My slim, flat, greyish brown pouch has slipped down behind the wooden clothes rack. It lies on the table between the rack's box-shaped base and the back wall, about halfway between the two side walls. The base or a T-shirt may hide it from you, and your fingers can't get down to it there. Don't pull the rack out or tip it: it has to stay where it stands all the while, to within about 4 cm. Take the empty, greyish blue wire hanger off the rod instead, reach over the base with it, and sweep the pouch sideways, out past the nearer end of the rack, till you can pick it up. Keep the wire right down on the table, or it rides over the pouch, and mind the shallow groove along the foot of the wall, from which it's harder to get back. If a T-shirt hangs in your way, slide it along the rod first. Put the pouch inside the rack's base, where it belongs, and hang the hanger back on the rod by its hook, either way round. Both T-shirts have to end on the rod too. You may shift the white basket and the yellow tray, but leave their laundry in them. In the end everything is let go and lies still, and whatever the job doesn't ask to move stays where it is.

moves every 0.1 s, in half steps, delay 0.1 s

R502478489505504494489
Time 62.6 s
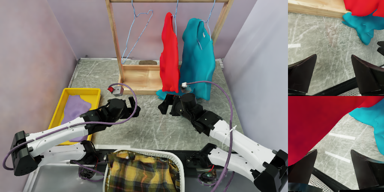C556 R527680353455550574586545523088 L482682351538550578589458483086

R503456481511508488489
R508420470521514478491
R512380468532520476500
R524354478537528472500
R539352490536536468500
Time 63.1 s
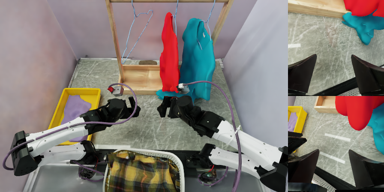C556 R524668345459546578590534528078 L482682351538550578589458483086

R553354509534542464500
R556356522530544462500
R559368542527544462500
R556378556524542461500
R555400576523538462500
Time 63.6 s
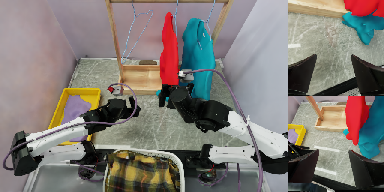C556 R526640349480536591598516515078 L482682351538550578589458483086

R554416592519536465500
R549444581514530471500
R534460559510520479500
R520468535509512489500
R517466527510508493500
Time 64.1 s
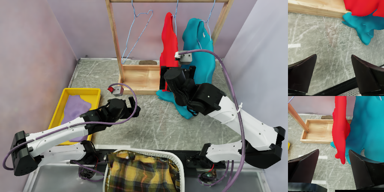C556 R531632362499533594600500501078 L482682351538550578589458483086

R515466526510508498500
R513466525510508498500
R510468525509508499500
R509468523509508499500
R508472519507508500500
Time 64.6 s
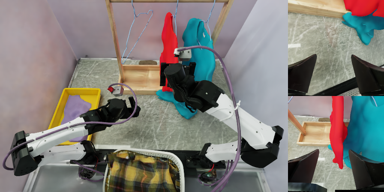C556 R532631366502531595600498499078 L482682351538550578589458483086

R509474513507506500500
R510474508507506500500
R510474508508506501500
R510474508507506503500
R510474508507506503500
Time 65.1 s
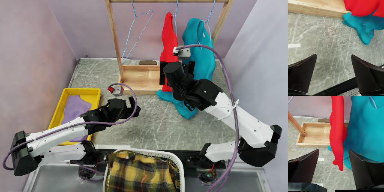C556 R532630366502531595600497498078 L482682351538550578589458483086

R511478505506506501500
R508486504
R504496502
hold
hold
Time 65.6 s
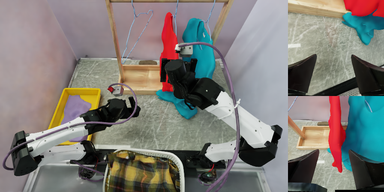C556 R533627367505528596600498496078 L482682351538550578589458483086

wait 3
R499500513
R498498528500500503500
R496498547
R488500557499498506500
R483500563499494506500
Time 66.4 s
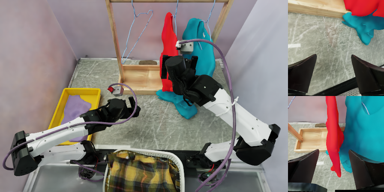C556 R535627373509528596600498491078 L482682351538550578589458483086

R481500567499492506500
R481500564499490506500
R483500560499490506500
R481500550501490504500
R481498543501488504500
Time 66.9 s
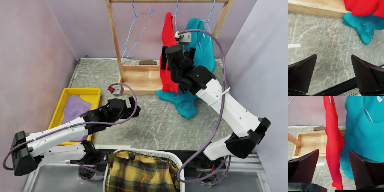C556 R536628386511529595599499489078 L482682351538550578589458483086

R481498525501488504460
R483496514501490504460
R483496504501490504460
R484494501501492504460
R484498501501492504463
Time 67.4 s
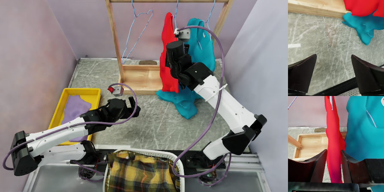C556 R535628389509529595600499491021 L482682351538550578589458483086

R486498500500492503480
R487498499501494502488
R490498500501496502488
R493498500501498502488
R503494500
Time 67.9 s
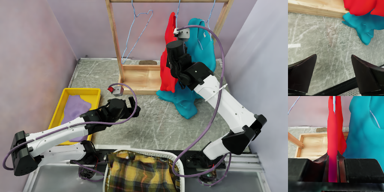C556 R534628389506529595600500493012 L482682351538550578589458483086

R512488499
R530484498
R549480497
R563482495
R565484489
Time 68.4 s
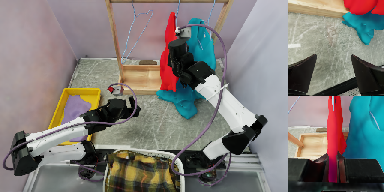C556 R538627390506530595600501494012 L482682351538550578589458483086

R553488485
R543498485
R534504486
R528506488
R522506490
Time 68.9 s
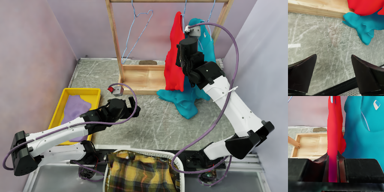C556 R544627389505531595600501494012 L482682351538550578589458483086

R517510493
R514510495
R514514495
R513518494
R514516493
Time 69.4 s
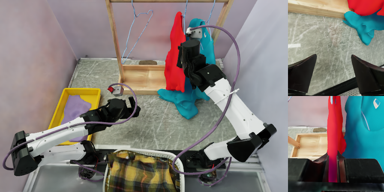C556 R545628389504529596600501495012 L482682351538550578589458483086

R514514493
R514512493
R514512493
R514512493
R514510493
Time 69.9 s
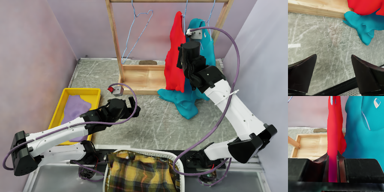C556 R545628389504528596600502495012 L482682351538550578589458483086

R513510494
R509510496
R505510497
R503510498
R503510498
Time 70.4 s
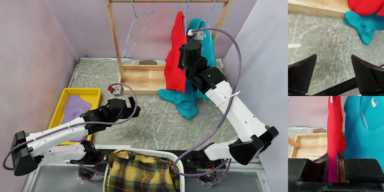C556 R546629389505528596600502494012 L482682351538550578589458483086

R503508498
R503508498
R503508498
R503508498
R503508498
R503508498
R502508499
R502508499
R502508499
R502508499
R502508499
R502508499
R502506499
R502508499497500500540 L497488509510500500461
R502506499497500500540 L493478517518500502461
R500504500499498498540 L488460532533500502472
R490478507509494503514 L484444543544500501500
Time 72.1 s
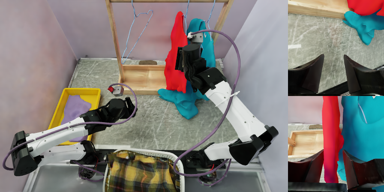C556 R549634387509535593600498492051 L482682352539548579589459480048

R486464512513494505510 L478430556554498501500
R486464512513494505506 L474420564560496502500
R484460491516494506500 L476414568564496501500
R485456469518492505500 L477408565564498501500
R484454438519492503500 L477408562564498501500
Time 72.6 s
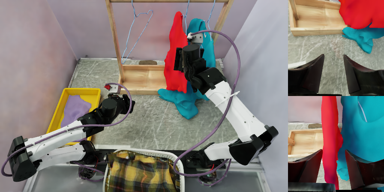C556 R548632387508532594600500492060 L478673361539524589590469469048

R487454414520492501500 L481404557563500500500
R489460425516496499500 L488416542552502498500
R491466428518496497500 L491418540553504499500
R490474429517494496500 L490418541556506500500
R488488445513494494500 L491434533546506500500
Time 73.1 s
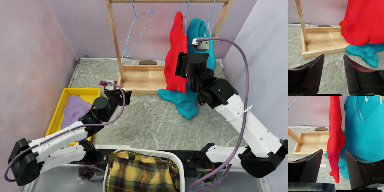C556 R545626372502523597600501498060 L475663370537499593591480463048

R483474448520490498500 L491428533549506500500
R482468457526488499500 L493420529550506499500
R478476464523488498500 L494428526546506500500
R474470469524484500500 L492434523544504501500
R476466480526486502500 L494436516542506500500
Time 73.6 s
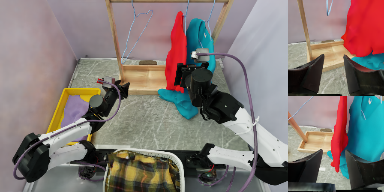C556 R542623363493512599600501507060 L473655377538480590591490459048

R476472483523486501500 L493440515539506500500
R474474484520486501500 L492448510534504500500
R479476488516490501500 L495456503529504499500
R480478489514490500500 L496460501526504499500
R479484488514490500500 L495466503522504500500
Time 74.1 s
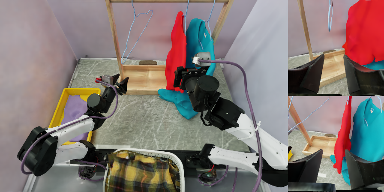C556 R540620360487502599599501513060 L472649380540466585590496456048

R478486486514488500500 L492470506522502500500
R478484486514488500500 L493470507520502501500
R481482487513488501500 L495468506520502501500
R482484491510490500500 L494472502517502500500
R483490493507492500500 L494472499514500500500
